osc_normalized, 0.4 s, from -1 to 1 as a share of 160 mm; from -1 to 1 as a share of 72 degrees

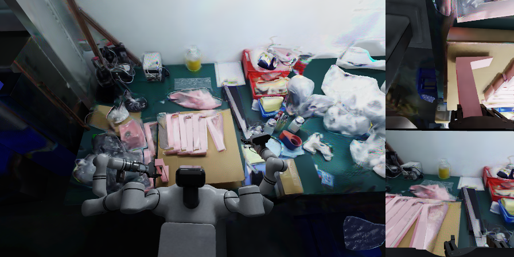R 426 -327 267, 78 21 -59, 26 -97 1, 66. L 205 202 243, 7 -78 -62, 100 9 -1, 39. Camera -183 -31 1358, 52 4 -85, 3 -100 -2

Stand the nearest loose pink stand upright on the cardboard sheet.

[0.000, 0.000, 0.000, 0.000, 0.000, 0.000, -1.00, 0.002, 0.002, -0.013, 0.000, 0.000, 0.000, 1.00]
